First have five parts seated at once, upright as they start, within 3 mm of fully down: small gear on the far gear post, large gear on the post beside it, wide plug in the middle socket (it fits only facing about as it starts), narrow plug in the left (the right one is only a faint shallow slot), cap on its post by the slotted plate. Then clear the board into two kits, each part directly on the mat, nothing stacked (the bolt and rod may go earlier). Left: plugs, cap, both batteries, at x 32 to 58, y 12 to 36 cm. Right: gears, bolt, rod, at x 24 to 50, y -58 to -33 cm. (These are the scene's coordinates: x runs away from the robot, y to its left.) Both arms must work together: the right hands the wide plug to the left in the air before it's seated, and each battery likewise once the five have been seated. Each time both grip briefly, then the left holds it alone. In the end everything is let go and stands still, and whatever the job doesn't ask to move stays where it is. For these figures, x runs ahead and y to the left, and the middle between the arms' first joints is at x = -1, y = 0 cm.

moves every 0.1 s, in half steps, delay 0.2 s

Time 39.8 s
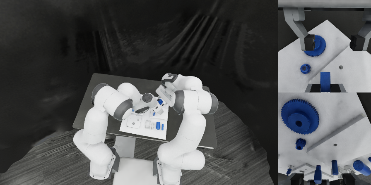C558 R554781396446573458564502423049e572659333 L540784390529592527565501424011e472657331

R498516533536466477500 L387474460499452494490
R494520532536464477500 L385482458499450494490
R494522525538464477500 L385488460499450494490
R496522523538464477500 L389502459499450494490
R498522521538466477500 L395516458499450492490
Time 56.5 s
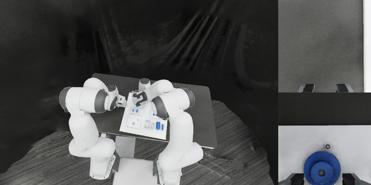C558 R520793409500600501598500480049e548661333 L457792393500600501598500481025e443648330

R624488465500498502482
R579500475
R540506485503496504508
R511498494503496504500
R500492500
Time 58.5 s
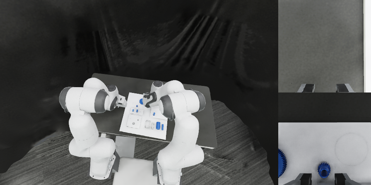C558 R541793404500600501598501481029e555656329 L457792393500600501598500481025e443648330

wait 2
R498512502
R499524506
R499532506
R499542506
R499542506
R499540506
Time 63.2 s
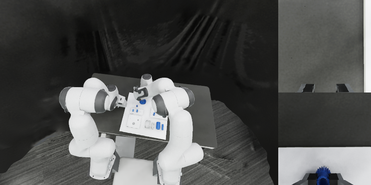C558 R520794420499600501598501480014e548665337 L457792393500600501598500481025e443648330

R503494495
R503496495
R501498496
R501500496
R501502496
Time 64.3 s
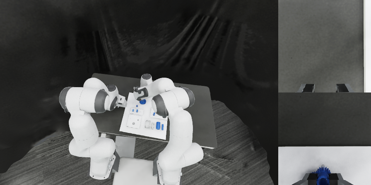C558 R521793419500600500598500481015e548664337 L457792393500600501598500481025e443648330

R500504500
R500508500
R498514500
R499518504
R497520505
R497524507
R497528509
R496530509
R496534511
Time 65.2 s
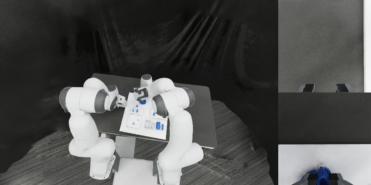C558 R521794418501600499598499481015e547665337 L457792393500600501598500481025e443648330

R496536513
R495530517
R492526524
R492526526
R491526530
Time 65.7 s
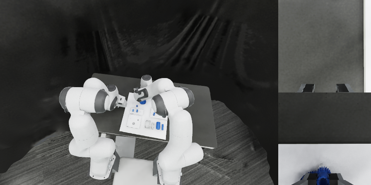C558 R521795418500600500598500481015e547665338 L457792393500600501598500481025e443648330

R491526528
R492526526
R495528517
R496528511
R497526507
R498522502
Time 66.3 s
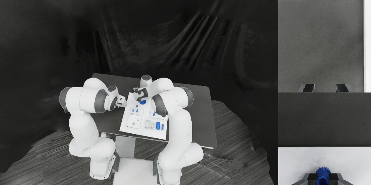C558 R521797419500600500598500481015e547667339 L457792393500600501598500481025e443648330

R500520500
R500516500
R500514500
R500512500
R500510500
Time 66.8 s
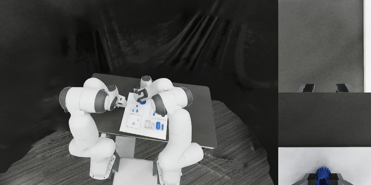C558 R521799419500600500598500481015e547668340 L457792393500600501598500481025e443648330

R500510500
R500506500
hold
hold
hold
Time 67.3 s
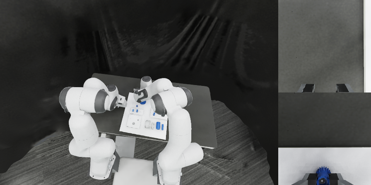C558 R521800419500600501598500481015e547668340 L457792393500600501598500481025e443648330

R500500500
R500496500
R500496500500500500517
R500494500500500500517
R500492498500500500515
R502488498
R500478498
R500468498
R500454498
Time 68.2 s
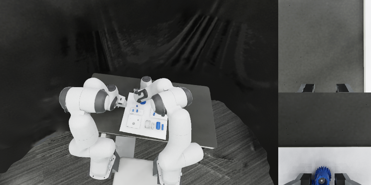C558 R521800419500600500598500481029e547668340 L457792393500600501598500481025e443648330

R500442498
R507424482
R514412467
R533414423
R550422383
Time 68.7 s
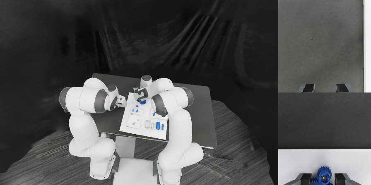C558 R521793419500600502598501481029e548663335 L457792393500600501598500481025e443648330

R565442352
R572456336
R575466332
R577470333
R569478353
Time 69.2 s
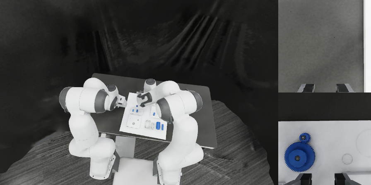C558 R530788398501600500598499479029e552653323 L457792393500600501598500481025e443648330

R560486373
R541498415
R526506451
R514504479
R509498494
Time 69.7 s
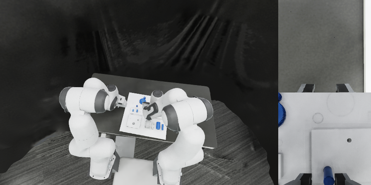C558 R539789377501600500598499479029e556647312 L457792393500600501598500481025e443648330

R508496501
R508494501
R508494501
R508494501
R506496501
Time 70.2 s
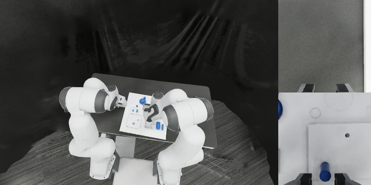C558 R539789376501600501598500480029e556646312 L457792393500600501598500481025e443648330

R504496499
R500496498
R497496496
R495496497
R495496497
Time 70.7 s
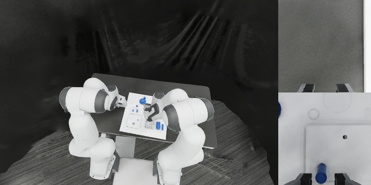C558 R541789376500600501598500481029e556646312 L457792393500600501598500481025e443648330

R495496497
R497496496
R499496496
hold
hold
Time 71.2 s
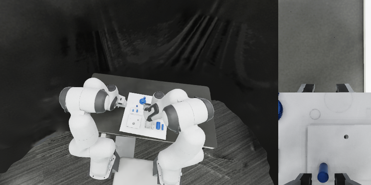C558 R540789376500600501598500481029e556646312 L457792393500600501598500481025e443648330

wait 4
R499512504
R497522509
R497532509
R497542509
R497544507
R497544507
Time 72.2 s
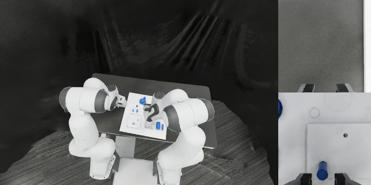C558 R540789375500600500598500481029e556646312 L457792393500600501598500481025e443648330

R497536509
R498528511
R496522513
R497520515
R496518513
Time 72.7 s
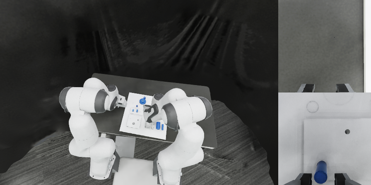C558 R540792375500600500598500481029e555648315 L457792393500600501598500481025e443648330

R498514511
R499510506
R501504504
R500498502500500500477
R502494500500498500477
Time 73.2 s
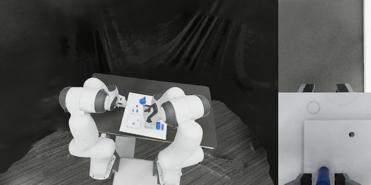C558 R540795376499600500598501481029e555649318 L457792393500600501598500481025e443648330

R502494498500498500491
R502494498500498500492
R502494498500498500492
R501492496
R503488491
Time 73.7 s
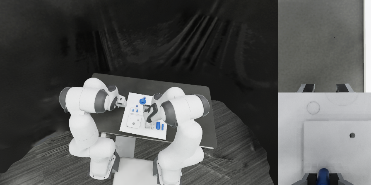C558 R540795376500600500598501481016e555649318 L457792393500600501598500481025e443648330

R503482491
R503476491
R503466491
R503458491
R503448491 L510496498
R502442489 L520492496
R523442484 L552490493
R546448471 L581490489
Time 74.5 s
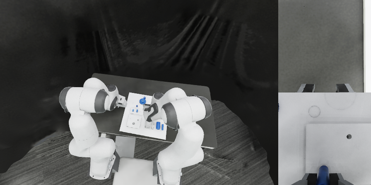C558 R540790377500600501598500481016e556647314 L457792393500600500598500480025e444648330

R587464454 L615488483
R619478442 L636486479
R643488435 L646488477
R648492432 L647488479
R647492435 L623500484
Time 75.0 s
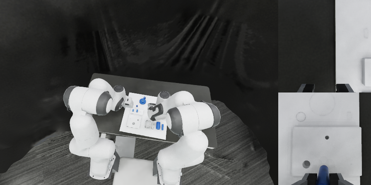C558 R555785373501600500598499481016e561643305 L476790390500600500598500480025e448648329

R641492438 L599514488
R637492438 L560528495
R637494438 L531538501
R636498441 L513532504
R636502441 L505524507
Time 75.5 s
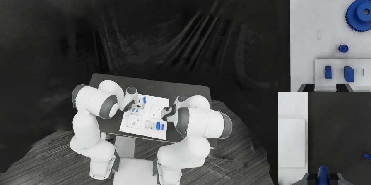C558 R584785363500600499598500480016e568642299 L494791387500600500598500480025e454649329

R619522448 L505514507
R602542455 L507506505
R562556470 L509504504
R532566484 L509504503
R511562496 L509504503
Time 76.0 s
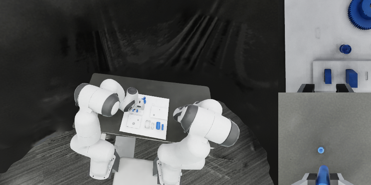C558 R608787353499600502598501481016e574643301 L494793387499600499598501480025e456651332

R503554504 L506504501
R501538504 L504504499
R503526504
R504516501
R504510501
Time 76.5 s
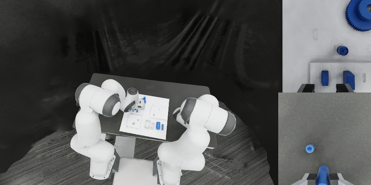C558 R608794353500600500598500482016e576646309 L495794387500600501598500480025e456651332

R502508500
R502508500
R502508500
R502508500
R502506500
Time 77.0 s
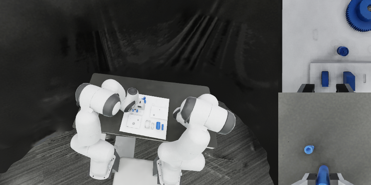C558 R608795353499600500598501482016e576647311 L495794387500600501598500481025e456651332

R502504500
hold
hold
hold
hold
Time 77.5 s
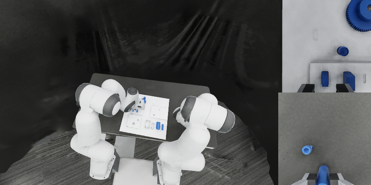C558 R609795353499600500598501481016e577647312 L495794387500600501598500481025e457652333

R498500500 L501510504
R498502500 L503520506
R498502500500500500516 L503530506
R500502500500500500516 L503536506
R500500498500500500514 L500534502
R499496496 L500528500
R499488496 L502516500
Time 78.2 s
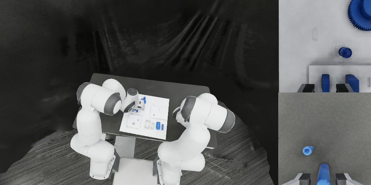C558 R609795353499600500598501481031e577647312 L494798388500600500598500480025e458653335

R497478496 L502508500
R497464496 L504502501
R495452497
R489434498
R485424495
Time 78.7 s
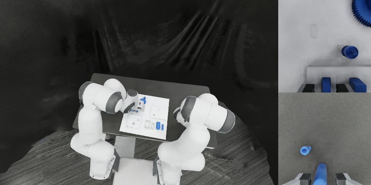C558 R610794353501600500598499482031e576646309 L494800387500600500598500480025e458655337

R459426509
R433436522
R397458547 L500500500500500500475
R372476566 L500500500500500500475
R357492577 L498498498500500500491
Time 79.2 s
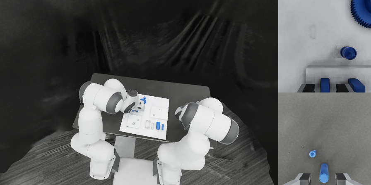C558 R606784358500600501598500481031e573643301 L495799387500600501598500480009e459655337

R357498583 L495494495498500500493
R364504588 L495488495498500500493
R372508590494504501500 L495480495498500500493
R377514594494506499500 L495468495
R379516595494506499500 L495456495
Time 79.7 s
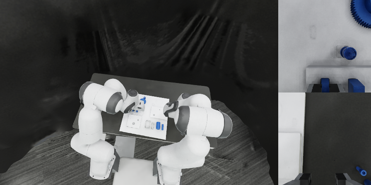C558 R579782375499600503599501483031e566643304 L495799388500600501598500481008e459654336

R377516596494506499500 L482438491
R377516598494504499500 L470424489
R377514598494504499500 L427424481
R378514599494504499500 L385432470
R380512599496506499500 L347458455
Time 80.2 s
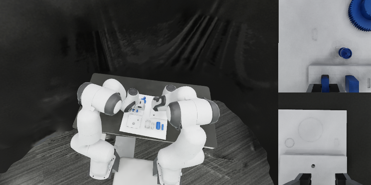C558 R555784392499600502599502483031e560648315 L494794389499600501598501481008e456652333

R380512599495506497500 L331478443
R380514601495506497500 L352510444
R380514601495504497500 L377532449
R400528589497504494500 L422542461
R420542576497504494500 L458544471
